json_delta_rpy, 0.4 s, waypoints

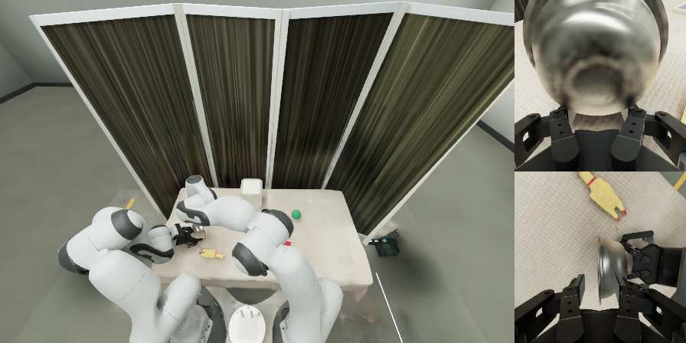R 449 279 162, -7 10 -99, -56 82 13, 37. L 428 318 21, 46 -69 -56, -83 -56 0, 55. Camera -110 -56 1147, 69 2 -72, 2 -100 0

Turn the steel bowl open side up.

{"right": {"position": {"x": 2.4, "y": 1.9, "z": -11.7}, "rotation": {"roll": 0.6, "pitch": 0.3, "yaw": 1.1}, "grip": 0.00}, "left": {"position": {"x": 0.1, "y": -0.2, "z": 0.0}, "rotation": {"roll": 0.2, "pitch": 0.3, "yaw": -0.2}}}
